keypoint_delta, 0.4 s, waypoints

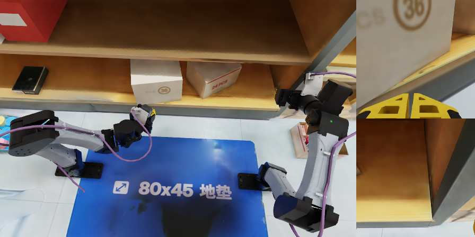R 439 602 438, 5 53 85, 100 -2 -5, 93. L -99 749 438, 52 15 84, 84 8 -54, 0. Camera 914, 2 88 47, 100 -2 0

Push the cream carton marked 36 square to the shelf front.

R500500500 L595490511457481529453483521
